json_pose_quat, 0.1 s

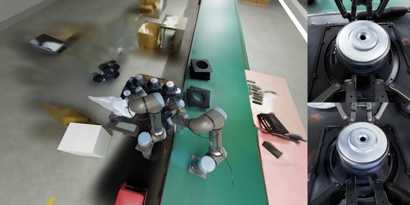R 438 235 53, 3 57 -82, 100 -4 1, 31. L 442 364 51, -2 -58 -81, -100 4 0, 32. Camera -263 91 1304, 51 19 -84, 37 -93 1
{"right": {"position": [0.438, 0.235, 0.053], "rotation": [0.207, -0.686, -0.662, -0.219], "gripper": 0.031}, "left": {"position": [0.442, 0.364, 0.051], "rotation": [0.219, 0.661, -0.686, 0.211], "gripper": 0.032}}

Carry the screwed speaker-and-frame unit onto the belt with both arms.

{"right": {"position": [0.438, 0.237, 0.054], "rotation": [0.206, -0.686, -0.662, -0.218], "gripper": 0.032}, "left": {"position": [0.442, 0.361, 0.053], "rotation": [0.218, 0.661, -0.686, 0.211]}}
